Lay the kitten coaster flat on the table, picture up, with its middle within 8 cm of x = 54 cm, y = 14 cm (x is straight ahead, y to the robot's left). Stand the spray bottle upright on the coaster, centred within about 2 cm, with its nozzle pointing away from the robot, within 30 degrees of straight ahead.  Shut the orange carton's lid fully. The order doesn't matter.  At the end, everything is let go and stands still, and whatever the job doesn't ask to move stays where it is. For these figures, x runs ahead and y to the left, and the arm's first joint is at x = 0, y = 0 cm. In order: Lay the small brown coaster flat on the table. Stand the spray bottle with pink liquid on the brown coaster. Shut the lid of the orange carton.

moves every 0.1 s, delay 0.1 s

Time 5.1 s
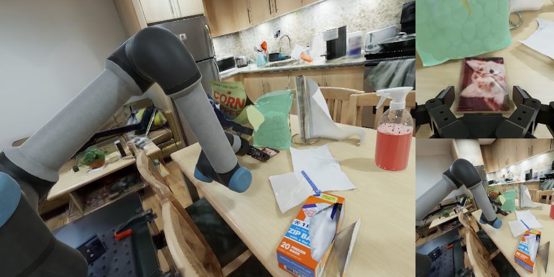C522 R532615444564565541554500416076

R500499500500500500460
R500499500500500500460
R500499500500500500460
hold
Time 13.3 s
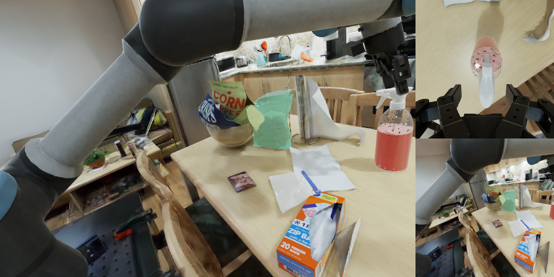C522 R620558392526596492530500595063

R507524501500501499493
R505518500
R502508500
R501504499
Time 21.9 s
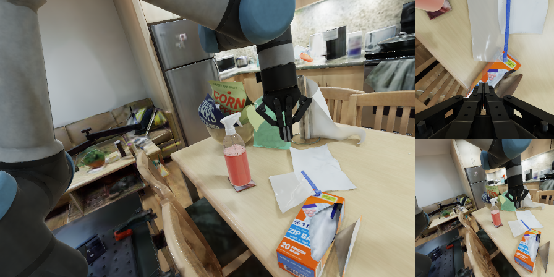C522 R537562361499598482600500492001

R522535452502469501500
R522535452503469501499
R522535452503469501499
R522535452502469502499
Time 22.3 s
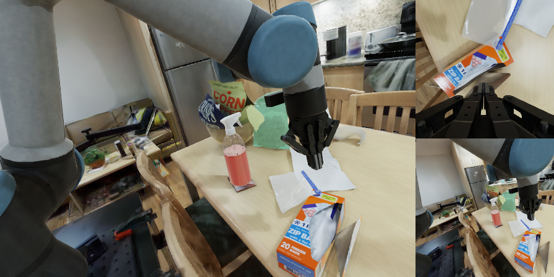C522 R546573345505599486595499531001

R521536453502469502499
R519533458502473502499
R516530462502476502499
R511521474501483502499
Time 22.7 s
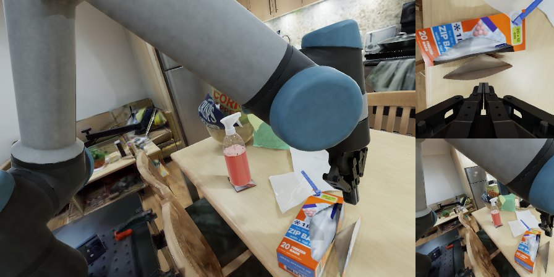C522 R555585329508599491577499563001

R507515482500488502499
R503507493500495501499
R501505496
R500502499
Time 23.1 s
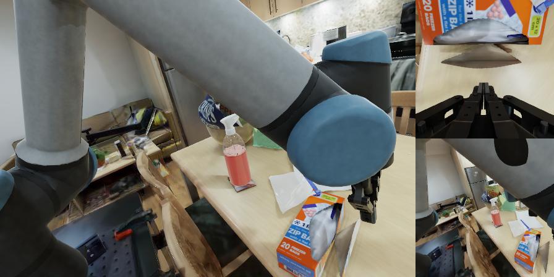C522 R557589323508599493568500573001

R499502499
R499502499
R499502499
R499502499
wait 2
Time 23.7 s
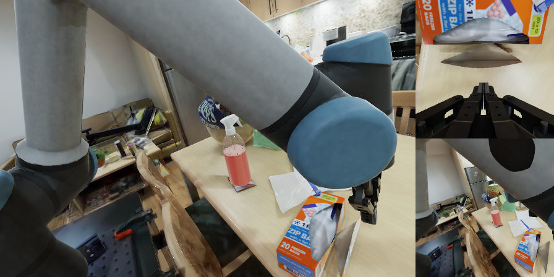C522 R557589323508599493568500573001

hold
R501504499498500498499
R502507497495500495499
R504519496492500492499
R505529495490500490499
R503535497493500493499
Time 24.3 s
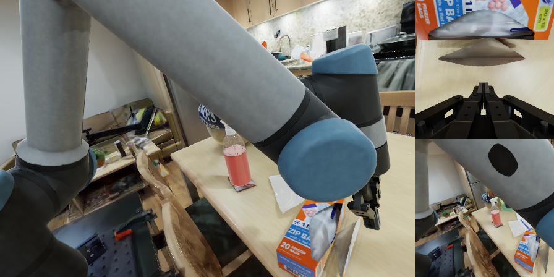C522 R558593322515598486568500573001

R500533500497500497499
R494517506
R490503510
R488490512
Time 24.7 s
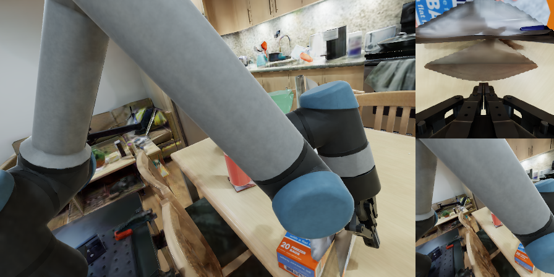C522 R558603322519597482568500573001

R489486511
R489485511
R488485512
R487488513
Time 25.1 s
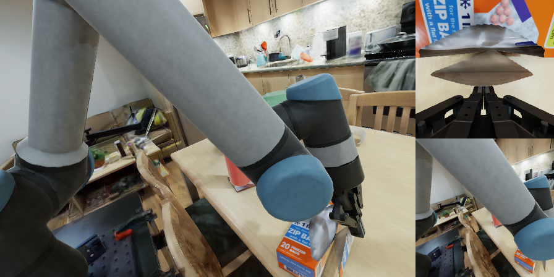C522 R554599326518597482568500573001

R487489514
R486492515
R485494515
R485497515
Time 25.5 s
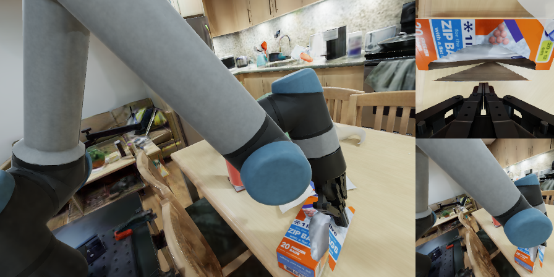C522 R548597330518597482568500573001

R486499514
R488500513
R489501512
R494500507
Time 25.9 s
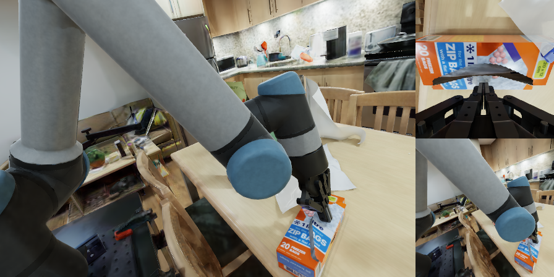C522 R543597335518597482568501573001

R498498504
R501497501
R501497501
R501497500
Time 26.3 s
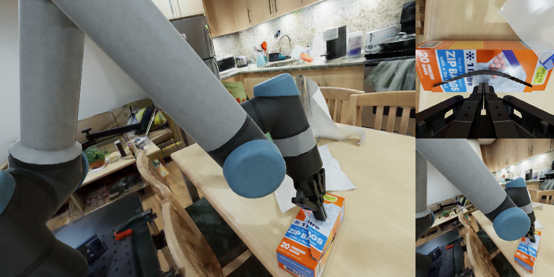C522 R542598336518597482568500573001

R501497500
R501498500
hold
R500500501
R499501501
R499501502
R498502501
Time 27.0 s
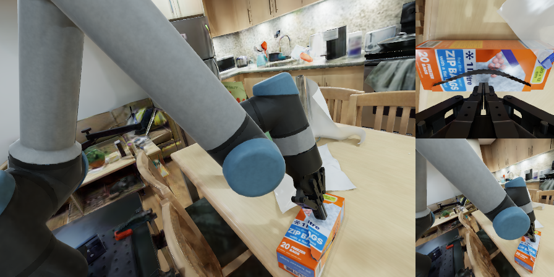C522 R542597337519597482568500573001

R498502501
R498503501
R498503502
R497503502
